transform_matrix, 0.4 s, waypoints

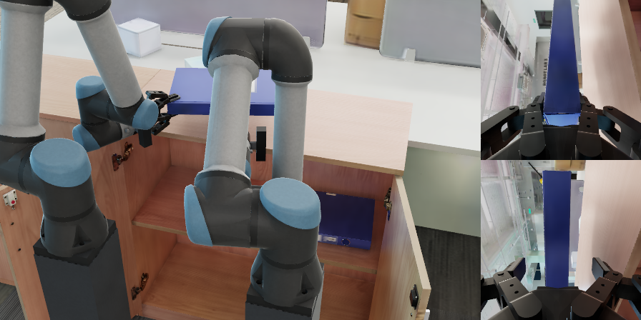R 486 8 516, 96 28 -1, -1 0 -100, 85. L 493 198 521, 84 -54 0, 0 0 -100, 35. Camera -902 -421 1336, 80 24 -55, 29 -96 0
right matrix: 0.277 -0.008 0.961 0.486 -0.961 -0.003 0.277 0.008 0.001 -1.000 -0.009 0.516; gripper: 0.085
left matrix: -0.539 0.000 0.842 0.493 -0.842 0.001 -0.539 0.198 -0.001 -1.000 0.000 0.521; gripper: 0.035

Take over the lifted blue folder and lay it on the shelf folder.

right matrix: 0.294 0.000 0.956 0.527 -0.956 -0.002 0.294 0.060 0.002 -1.000 0.000 0.518
left matrix: -0.538 0.000 0.843 0.493 -0.843 0.001 -0.538 0.198 -0.001 -1.000 -0.001 0.521; gripper: 0.000
